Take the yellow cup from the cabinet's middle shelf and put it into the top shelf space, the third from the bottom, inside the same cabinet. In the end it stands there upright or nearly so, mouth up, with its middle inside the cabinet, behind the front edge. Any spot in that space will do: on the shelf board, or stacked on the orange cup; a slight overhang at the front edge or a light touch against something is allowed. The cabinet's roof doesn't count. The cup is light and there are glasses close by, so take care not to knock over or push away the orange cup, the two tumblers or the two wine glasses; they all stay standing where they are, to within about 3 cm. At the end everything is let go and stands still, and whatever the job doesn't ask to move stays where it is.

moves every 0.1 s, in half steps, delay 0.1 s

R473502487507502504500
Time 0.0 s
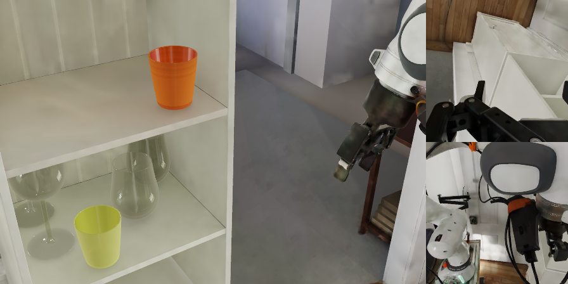C530 R557625433467594498435476428088e634562327

R447504474515506507500
R423506461521508510500
R435504460517508512500
R435502457518510513500
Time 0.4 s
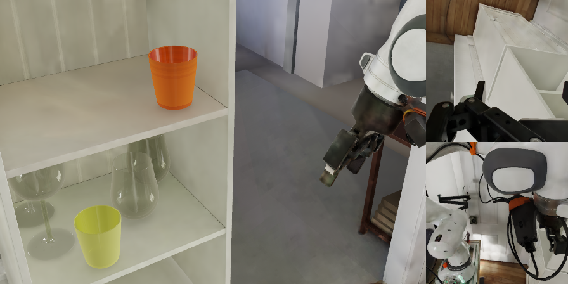C530 R550626431466594504434479428088e635563325

R431502455521510516500
R420502452522512517500
R438502457517508514500
R438502457518508513500
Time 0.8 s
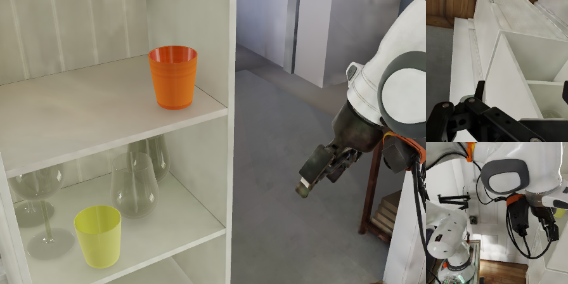C530 R540627425462591515432483428088e637566320

R431502458520510514500
R419502454521510516500
R437504461515508513500
R437504461517508514500
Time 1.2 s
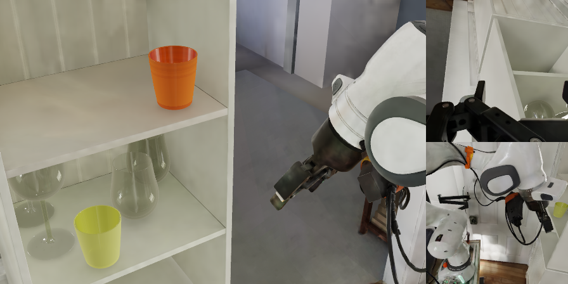C530 R528628419458587527430488429088e638568316

R433504462518510516500
R421504457521510516500
R438504462517508512500
R437506464517508512500
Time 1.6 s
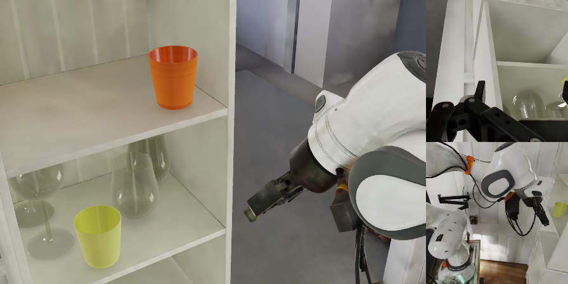C530 R519628415454581536428490431088e637568314

R431506467518508513500
R420508464520510514500
R438510474514508511500
R437512478515510510500
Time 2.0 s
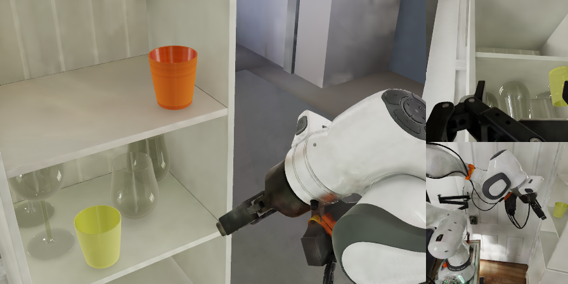C530 R508629409451575545427493432088e633568311

R431510481518510513500
R418510476521512513500
R438510482517510509500
R435510485517510509500
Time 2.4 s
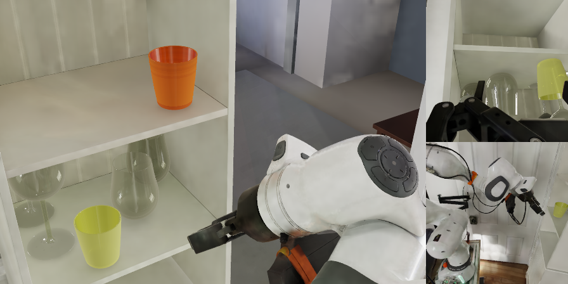C530 R498631404449567554425495434088e624567307

R425504486518510510500
R410502482521510513500
R428502486517508509500
R425504489518508510500
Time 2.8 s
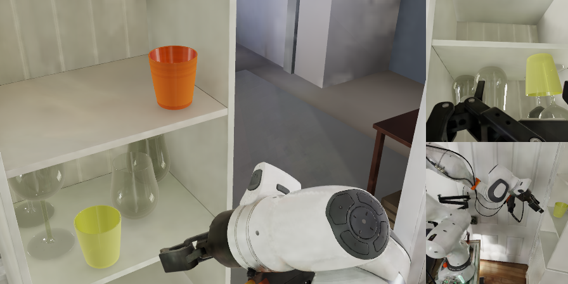C530 R488633400448559562422497437088e612569300

R420502489520508512500
R412502488522510512500
R429500491520510509500
R438498496517508506500
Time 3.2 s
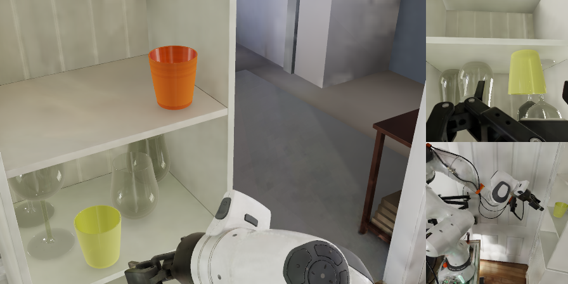C530 R475636397448551568420498440088e598574293

R446494499513506504500
R449494499510504504500
R453494501507504504500
R460496502507504504500
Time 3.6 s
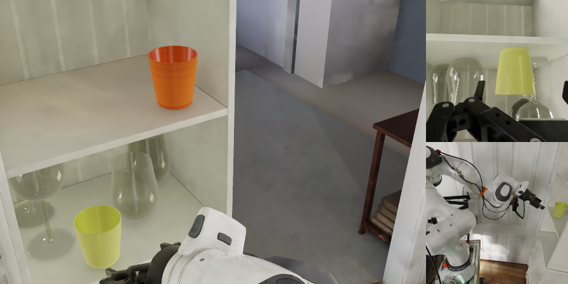C530 R469637396448547571419500441088e590579289

R466496502506502503500
R469496502506502503500
R472496502504502504500
R472496502504502504500
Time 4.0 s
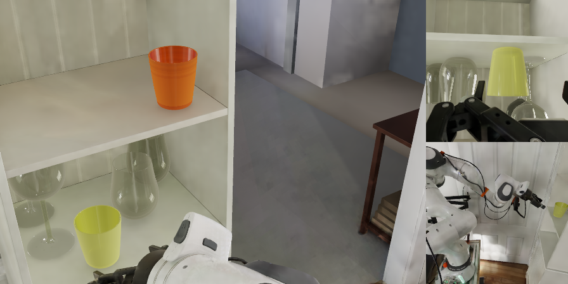C530 R465637396448546572419500441088e586581288

R472496502504502504500
R477494503504502504500
R483492503504502504500
R487490504504502504500
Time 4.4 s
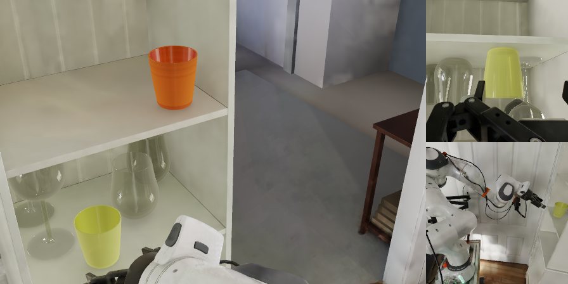C530 R463638395448546572419500441088e584582288

R489490503506502503500
R491492503
R491492503
R493494504
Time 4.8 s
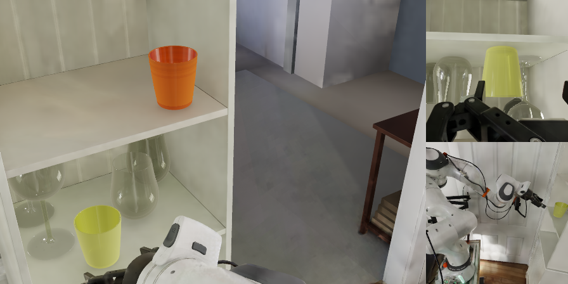C530 R462638395448545572419500442088e583583287

R494494503
R497496503
hold
hold
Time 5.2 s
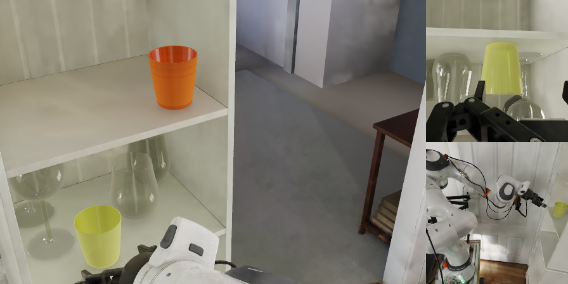C530 R461637396448543574418501442088e582584286

hold
hold
R494510525497504500500
R488520554497508500500
R484524566497510500500
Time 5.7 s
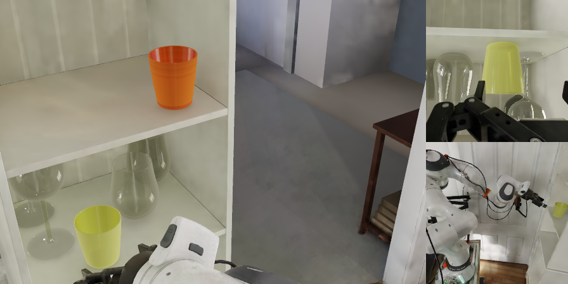C530 R461637397449543574418501443088e581585287

R474522576497508500500
R467518572497506500500
R462516562
R470510535
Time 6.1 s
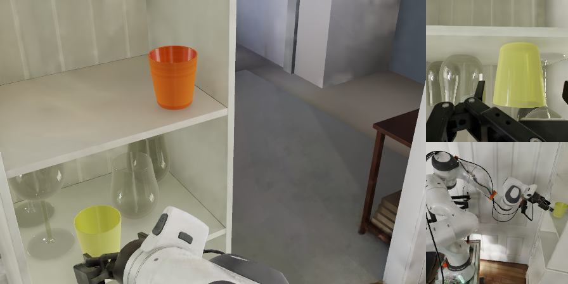C530 R459640409453542577415501448088e570586290

R471508525
R474506519
R474506519
R476506521
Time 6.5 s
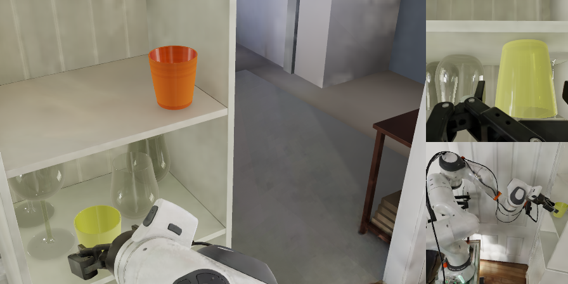C530 R456642415454542578414501449088e564587294

R480504517
R480502514
R481502510
R481502510
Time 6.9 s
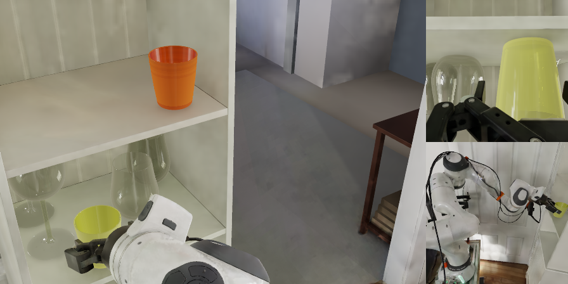C530 R453642418454542578414500449088e560587297

R483502511
R486502508
R487500504
R490498498497496497500
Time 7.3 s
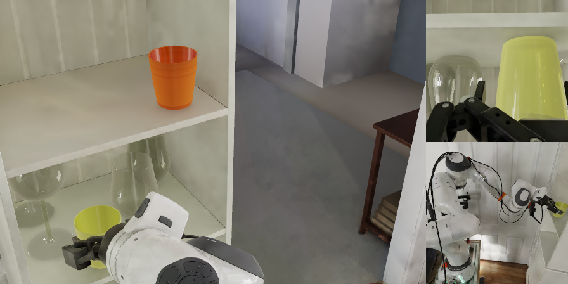C530 R452643420454542578414499450088e558587298

R492498494499496496500
R492500494499496496500
R494500494499496496500
R497500497
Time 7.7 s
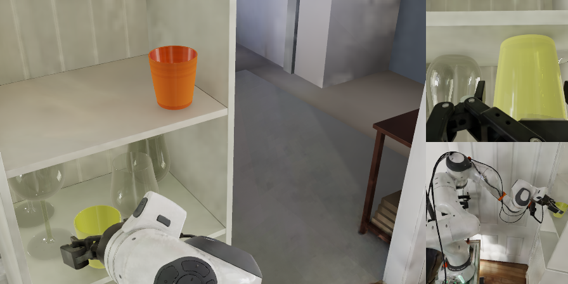C530 R451643420454542578414500449088e558586299

hold
hold
hold
hold
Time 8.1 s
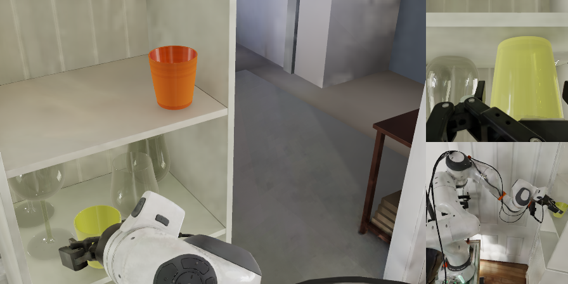C530 R451643420453544577415500448088e558585299

R501496501
hold
hold
hold
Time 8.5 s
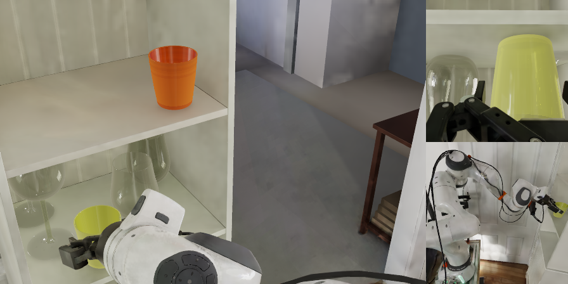C530 R451643420453544577415500448088e558585300

hold
R501500501500500500460
R501500501500500500460
R501498501500500500460
R501498499500500500460
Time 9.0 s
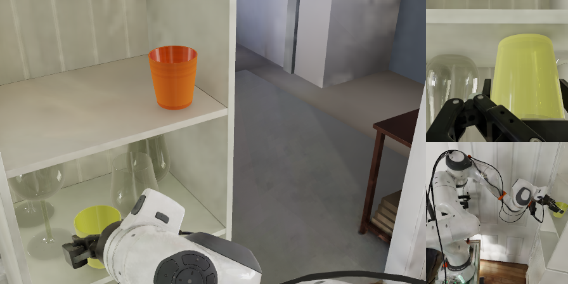C530 R451642420453544577415500448073e558585300

R507480487500500500460
R514462475500500500460
R529456449500500500460
R542462428
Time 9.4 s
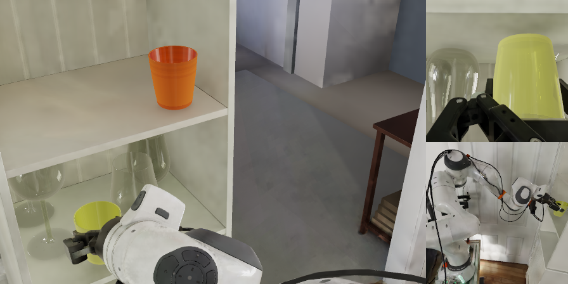C530 R451639419453543577415500448070e561584299

R550474420
R562466409499498499490
R569450405
R565418415501498501490
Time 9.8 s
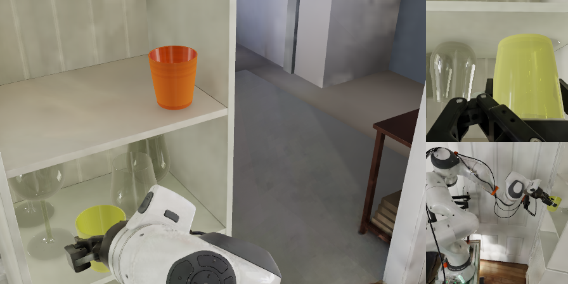C530 R456633407453545576415500447070e574582293

R556396426
R542376451
R529368469
R511362486
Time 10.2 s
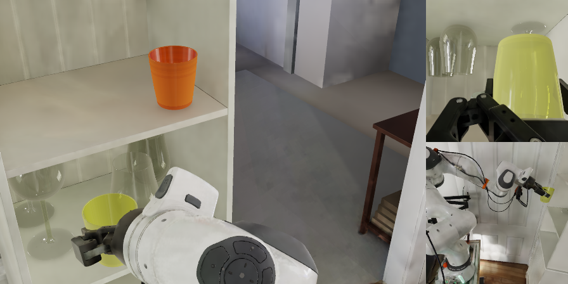C530 R463617396451545575416501446070e590580288

R500360494501498501490
R492358497
R489360497
R483362494
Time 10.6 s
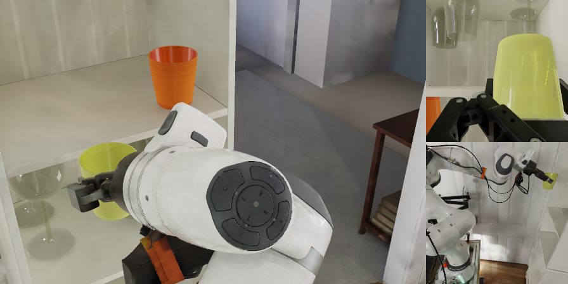C530 R464595396451543576416501446070e595578289

R480364494497496500490
R482406493496494499490
R483450497496496499490
R486486497496496499490
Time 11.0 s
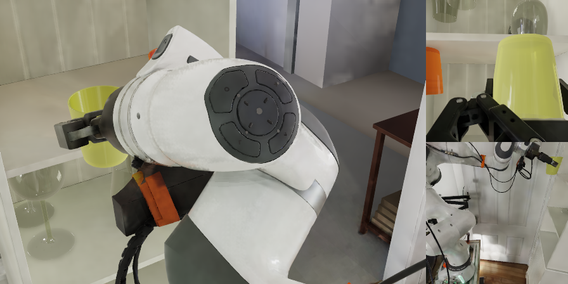C530 R463575395451542576416501446070e596575291

R487502496
R490504496
R490502493
R490502493
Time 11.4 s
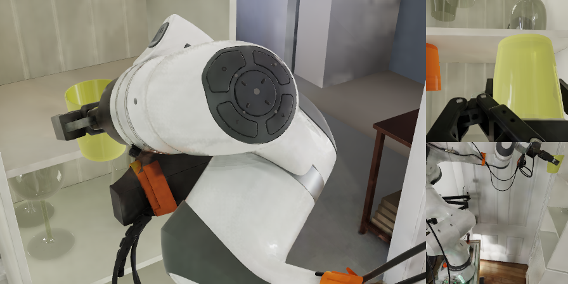C530 R463574396451543575417501445070e596574293

R493502493
R496502496
hold
hold
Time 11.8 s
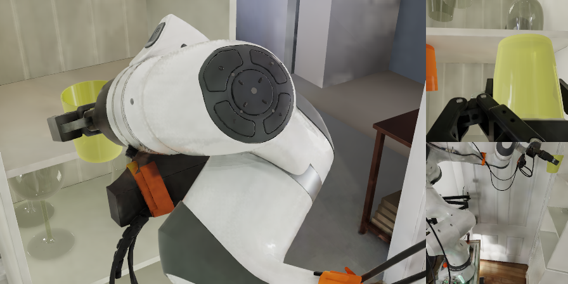C530 R462575395450544575417500444070e595573294

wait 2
R486502525
R470504552
R454506576
R454500573
R450498577
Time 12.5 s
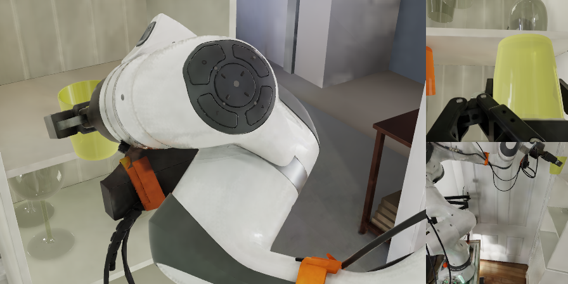C530 R459576400451545575417501445070e592571297

R448496573
R447496569
R457494553
R463498545
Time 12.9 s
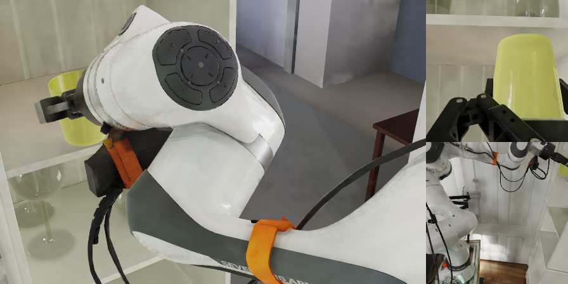C530 R453577411452545575416501445070e584568303

R467500538
R471502534
R474502531
R477500528
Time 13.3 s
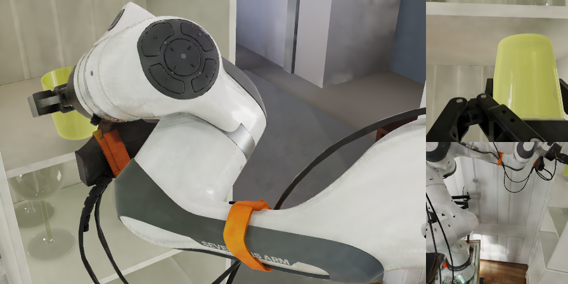C530 R449578416451546574417501445070e580566308

R481498521
R484502515
R489506511
R490512510
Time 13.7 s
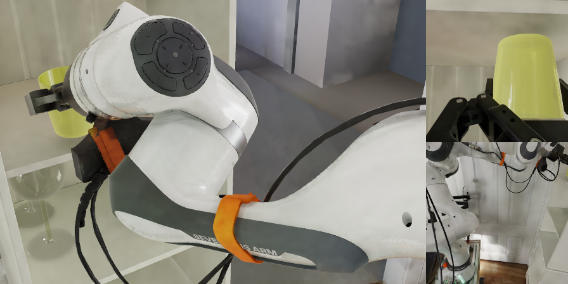C530 R447579418451546574417501445070e578566310

R491514511
R494512511
R497508511
R498506510
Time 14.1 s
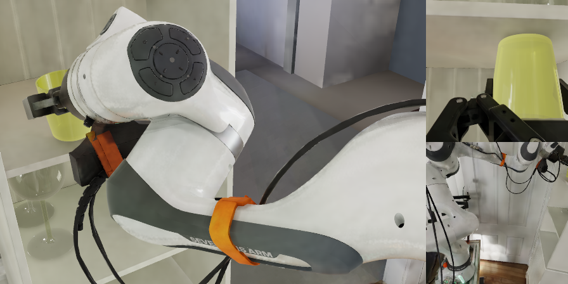C530 R446581419451546574417501444070e577566311

R498504510
R498504510
R500506508
R501504504
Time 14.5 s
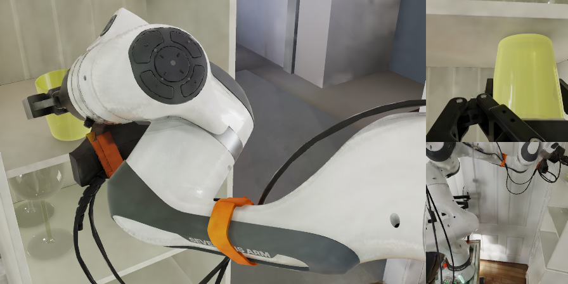C530 R446581419450545574417501444070e576566311

R503504500
R503504500
R504504499
R504504499
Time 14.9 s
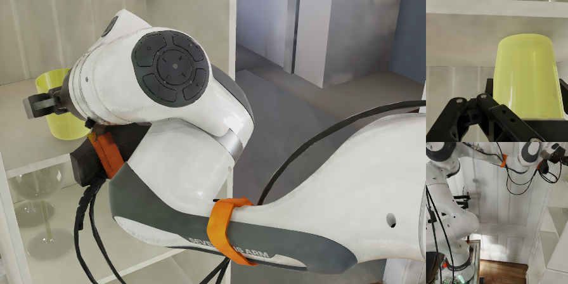C530 R446581420449544574417500444070e576566311

R504504499
R503504500
R503504500
R503504500
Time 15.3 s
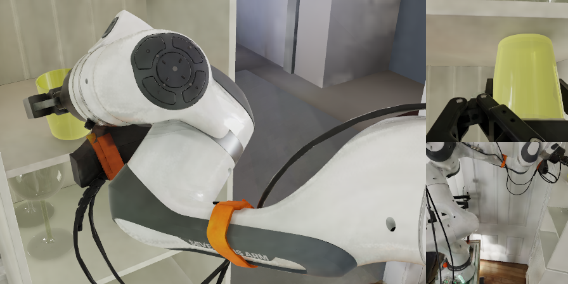C530 R446581420450543575417500444070e576566310

R503504500
R501504501
R501504501
R503504500499500499518
R501504499499500499518
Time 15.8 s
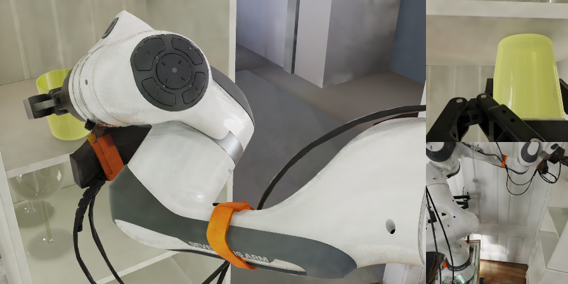C530 R446581420450543575417500444070e576567310

R509498489499500499518
R513486479499500501512
R525464454
R538448435
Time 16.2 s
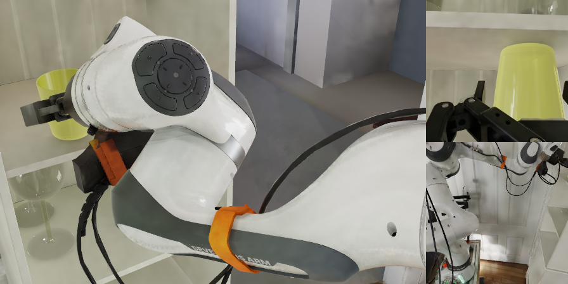C530 R447583419450544575417501444088e577567309

R546444427
R539452440
R543434435
R550414431
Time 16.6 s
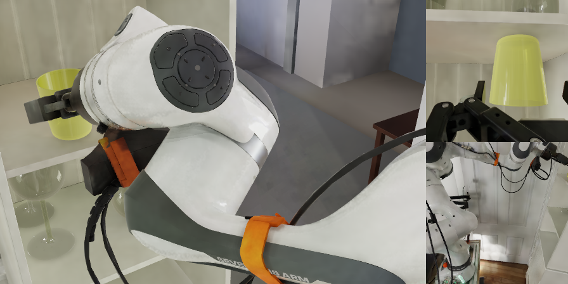C530 R452577410450544575417500444088e584568304

R539426445
R525446462
R509470480
R501482493
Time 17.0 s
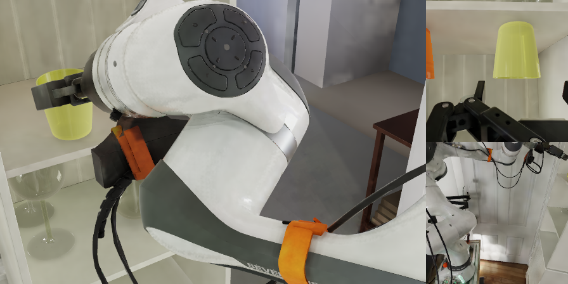C530 R458569403451543576416499446088e590569300

R499484496
R499484496
R499484496
R497486494
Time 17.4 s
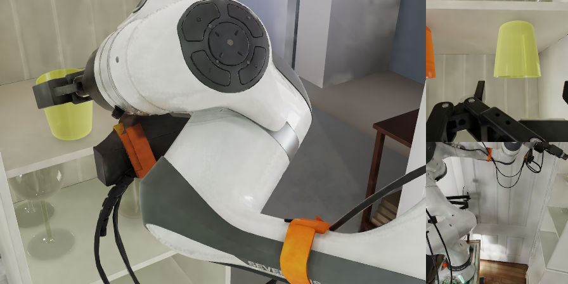C530 R458568403450543575416499445088e590570299

R497490494
R496496496
hold
hold
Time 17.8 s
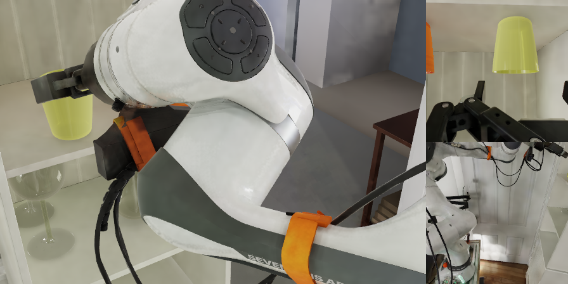C530 R458566403450543575417500445088e590569299

hold
hold
hold
hold
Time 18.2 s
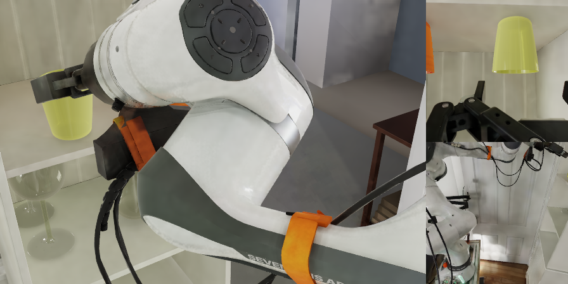C530 R458566403450543575417500445088e590569299

hold
hold
hold
hold
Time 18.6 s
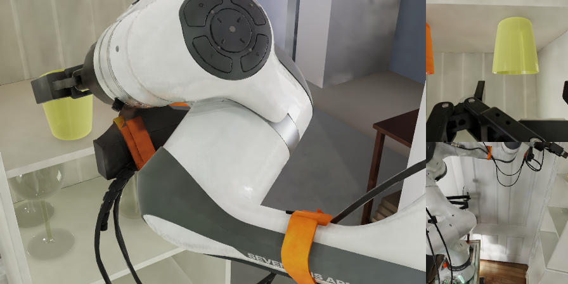C530 R458567403450544575417500444088e590569300

hold
hold
hold
hold
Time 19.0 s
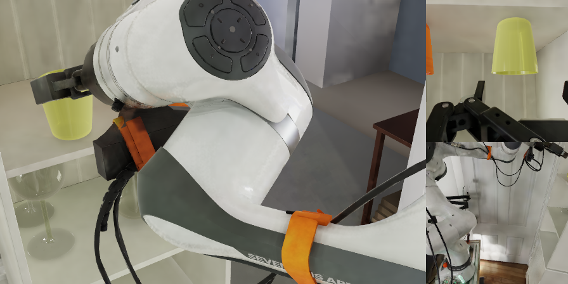C530 R458567403450544575417500444088e590569300

done
